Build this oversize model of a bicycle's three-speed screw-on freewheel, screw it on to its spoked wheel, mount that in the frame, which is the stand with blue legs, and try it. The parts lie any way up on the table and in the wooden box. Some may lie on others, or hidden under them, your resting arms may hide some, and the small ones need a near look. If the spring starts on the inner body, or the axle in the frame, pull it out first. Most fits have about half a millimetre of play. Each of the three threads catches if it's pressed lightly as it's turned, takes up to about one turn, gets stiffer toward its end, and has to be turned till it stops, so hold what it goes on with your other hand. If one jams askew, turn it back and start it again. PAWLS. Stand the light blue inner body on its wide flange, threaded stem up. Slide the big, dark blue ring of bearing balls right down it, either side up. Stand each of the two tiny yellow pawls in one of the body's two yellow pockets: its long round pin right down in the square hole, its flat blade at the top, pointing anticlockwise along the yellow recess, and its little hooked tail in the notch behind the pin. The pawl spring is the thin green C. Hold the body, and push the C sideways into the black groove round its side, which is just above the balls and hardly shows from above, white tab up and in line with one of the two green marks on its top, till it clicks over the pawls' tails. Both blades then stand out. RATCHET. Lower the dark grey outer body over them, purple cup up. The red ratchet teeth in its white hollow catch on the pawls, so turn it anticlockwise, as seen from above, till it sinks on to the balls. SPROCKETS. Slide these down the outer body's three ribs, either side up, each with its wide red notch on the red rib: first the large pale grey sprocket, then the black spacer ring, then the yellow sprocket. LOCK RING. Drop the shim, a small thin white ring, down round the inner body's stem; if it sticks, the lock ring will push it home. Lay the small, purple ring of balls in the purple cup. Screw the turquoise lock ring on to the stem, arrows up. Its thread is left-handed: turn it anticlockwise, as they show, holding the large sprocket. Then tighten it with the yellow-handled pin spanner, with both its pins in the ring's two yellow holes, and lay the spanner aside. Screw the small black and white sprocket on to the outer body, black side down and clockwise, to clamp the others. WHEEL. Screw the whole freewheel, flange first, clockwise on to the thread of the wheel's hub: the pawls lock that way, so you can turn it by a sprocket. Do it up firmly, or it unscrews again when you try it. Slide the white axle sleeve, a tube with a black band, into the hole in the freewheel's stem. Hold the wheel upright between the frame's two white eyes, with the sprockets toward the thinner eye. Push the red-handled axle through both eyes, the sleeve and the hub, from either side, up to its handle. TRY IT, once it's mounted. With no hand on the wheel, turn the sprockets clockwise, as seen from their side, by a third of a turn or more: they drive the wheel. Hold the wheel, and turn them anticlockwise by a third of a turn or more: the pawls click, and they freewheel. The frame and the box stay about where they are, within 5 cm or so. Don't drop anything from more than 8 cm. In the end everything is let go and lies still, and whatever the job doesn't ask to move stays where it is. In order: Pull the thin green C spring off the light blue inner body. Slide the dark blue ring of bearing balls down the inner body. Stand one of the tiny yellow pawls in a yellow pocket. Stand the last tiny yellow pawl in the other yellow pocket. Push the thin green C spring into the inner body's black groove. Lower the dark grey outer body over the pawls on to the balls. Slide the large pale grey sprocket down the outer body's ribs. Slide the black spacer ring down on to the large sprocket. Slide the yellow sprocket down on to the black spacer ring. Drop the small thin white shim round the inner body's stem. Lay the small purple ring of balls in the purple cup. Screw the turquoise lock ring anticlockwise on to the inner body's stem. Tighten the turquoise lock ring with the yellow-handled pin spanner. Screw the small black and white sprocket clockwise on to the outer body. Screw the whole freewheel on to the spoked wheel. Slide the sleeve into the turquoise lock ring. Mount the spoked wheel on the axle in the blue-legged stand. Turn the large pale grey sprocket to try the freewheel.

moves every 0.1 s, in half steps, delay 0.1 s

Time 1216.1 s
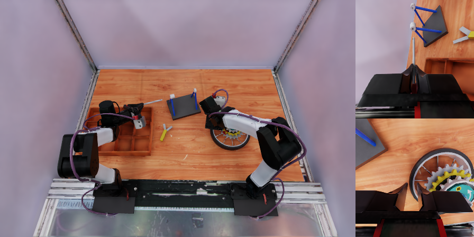C559 R542726373511584554599497484029 L456701389578521559515586450008

R500528497
R499526496
R499528496
R499526498
